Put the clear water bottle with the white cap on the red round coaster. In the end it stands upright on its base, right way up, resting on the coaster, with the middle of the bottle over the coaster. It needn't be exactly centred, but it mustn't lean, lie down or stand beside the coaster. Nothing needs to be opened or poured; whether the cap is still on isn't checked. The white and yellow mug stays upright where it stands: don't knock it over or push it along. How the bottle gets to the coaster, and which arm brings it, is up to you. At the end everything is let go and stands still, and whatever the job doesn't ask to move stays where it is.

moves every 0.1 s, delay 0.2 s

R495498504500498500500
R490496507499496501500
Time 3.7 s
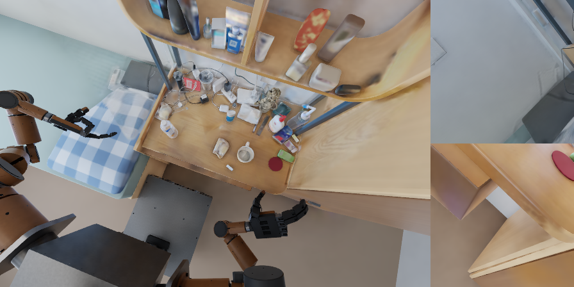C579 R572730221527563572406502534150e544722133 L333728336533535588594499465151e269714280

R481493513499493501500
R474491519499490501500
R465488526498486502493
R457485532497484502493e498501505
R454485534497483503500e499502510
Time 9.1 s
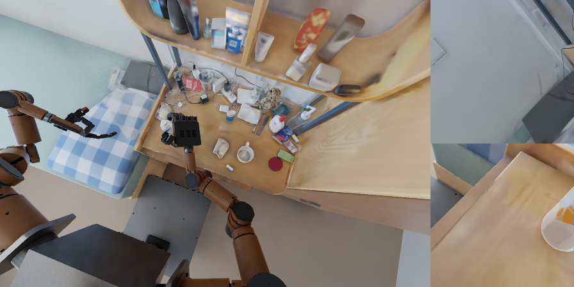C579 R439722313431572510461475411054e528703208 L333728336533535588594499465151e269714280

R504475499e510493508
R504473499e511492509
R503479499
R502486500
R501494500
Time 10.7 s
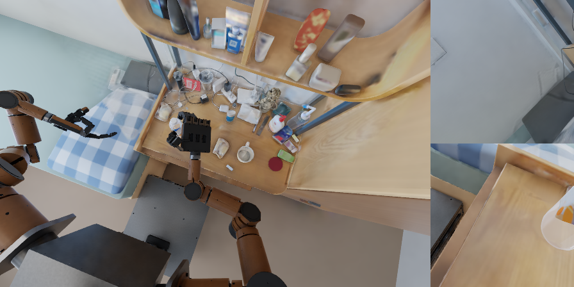C579 R461700306436572527440475424054e534706205 L333728336533535588594499465151e269714280

R553488481500519501500
R554492481500521501500
R554494481500521500500
R555496482500520500500e502500500
R555499482500521501500e504499501
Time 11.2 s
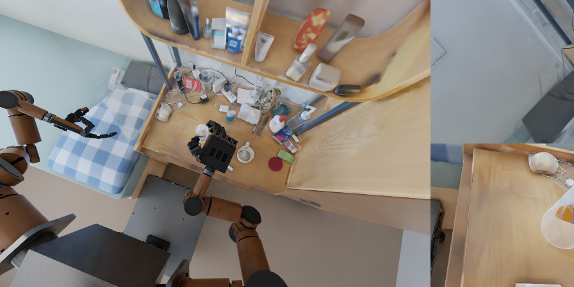C579 R492694295452572550415476453054e535709202 L333728336533535588594499465151e269714280

R555499482500521500500
R555499483500520500500
R556500483500520500500
R557500483500521500500
R557500483500521500500e501506493
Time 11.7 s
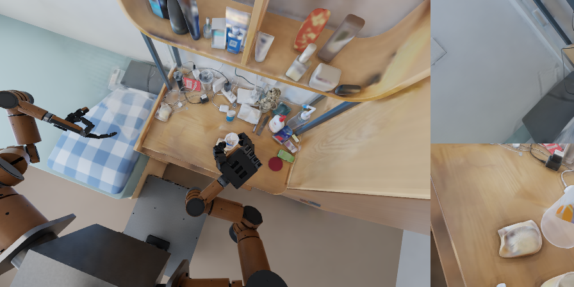C579 R524693284475572565404475491054e537709202 L333728336533535588594499465151e269714280

R556500483500521500500e500507492
R557502482500521501500
R557501482500521500500
R557501482500522500500e504502499
R553506484500523500500e496503499
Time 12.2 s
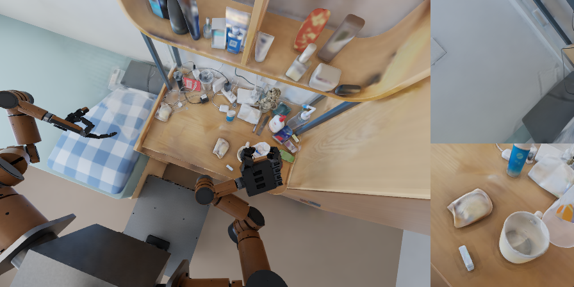C579 R556694274504572569408475531054e539710201 L333728336533535588594499465151e269714280

R549514485500524500500
R541519488500517500500
R533524490500509500500
R523526492499504500500e496514483
R514525495499502500500e490514483
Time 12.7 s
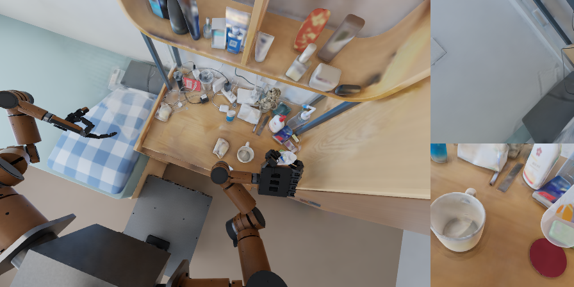C579 R581701266528571565424474560054e540711200 L333728336533535588594499465151e269714280

R507520496
R503513498
R501506500
hold
hold
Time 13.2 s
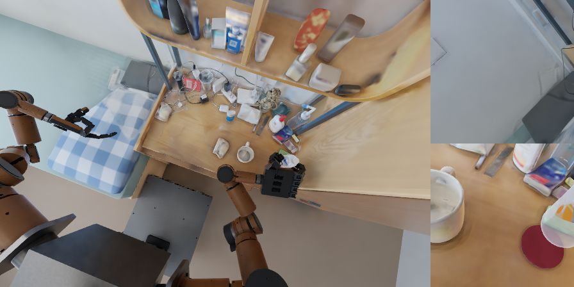C579 R585710265529572563426475562054e539715195 L333728336533535588594499465151e269714280

hold
R500506499499501500500
R500511499498501500500
R499518499497500501500
R499523498497500501500
R499520498
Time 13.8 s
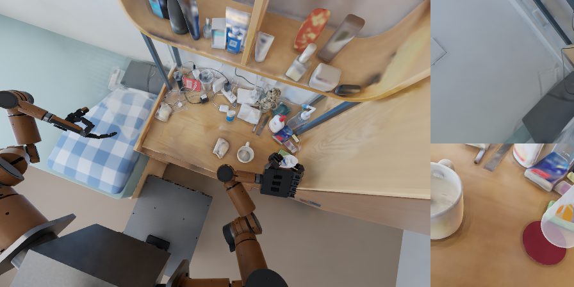C579 R585715264529573561426476563054e538716194 L333728336533535588594499465151e269714280

R500517499e491505493
R500512500e492504494
R499508499
R500503500
hold
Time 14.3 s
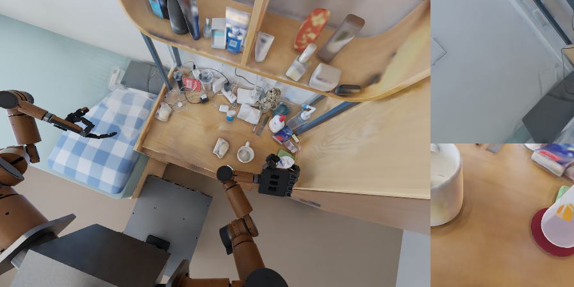C579 R584723264529574560426477564054e535717191 L333728336533535588594499465151e269714280

hold
hold
R500500500500500500524
R500500500500500500524
R500500500500500500506
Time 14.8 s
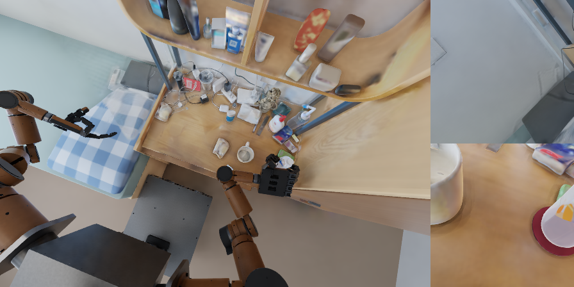C579 R584723264529574560426477564071e535718191 L333728336533535588594499465151e269714280

hold
hold
hold
R498499498500500500514
R495497497500500500514
R491494494
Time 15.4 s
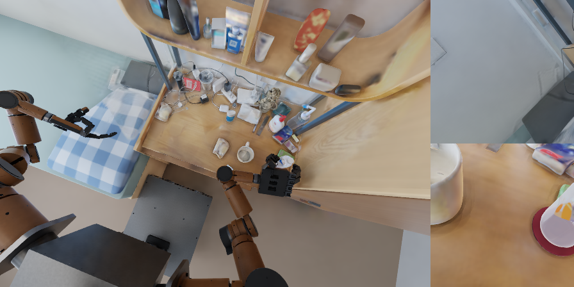C579 R584723264529574560426477564087e535718191 L333728336533535588594499465151e269714280

R488492491
R485487486
R483483482
R481480479
R479478476
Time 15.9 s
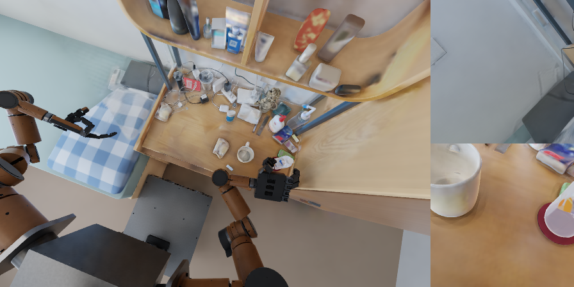C579 R577716257529575560427477564091e533718189 L333728336533535588594499465151e269714280

R482480479e487504490
R485484483e487503492
R489490488
R493493493
R497497496
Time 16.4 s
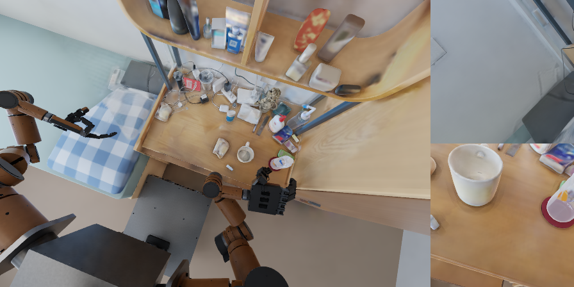C579 R568707247529575560426477564091e529719186 L333728336533535588594499465151e269714280

hold
hold
hold
hold
hold
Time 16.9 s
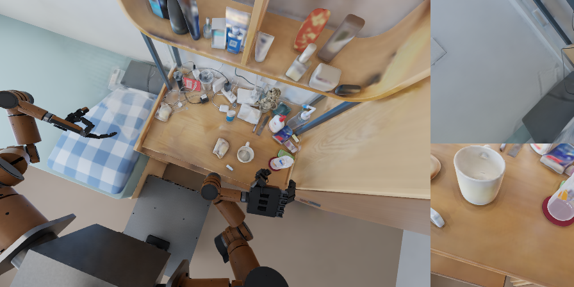C579 R567706246529574560426477564091e528720185 L333728336533535588594499465151e269714280

hold
hold
hold
hold
hold
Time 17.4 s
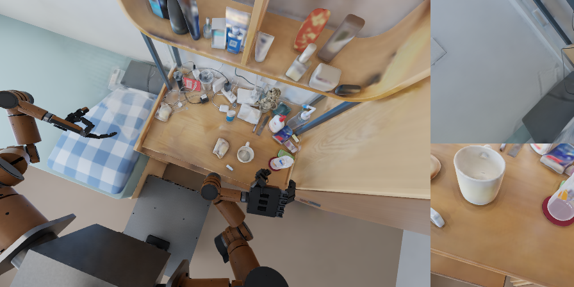C579 R567706246529574560426477564091e528720185 L333728336533535588594499465151e269714280

hold
hold
hold
hold
hold
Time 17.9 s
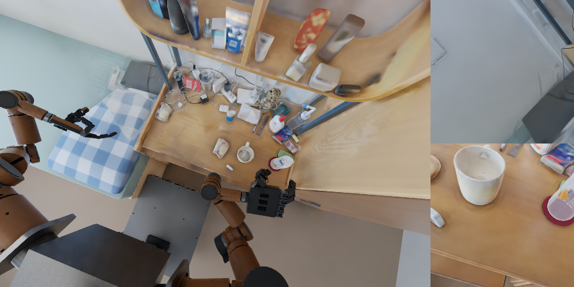C579 R567706246529574560426477564091e528720185 L333728336533535588594499465151e269714280

done
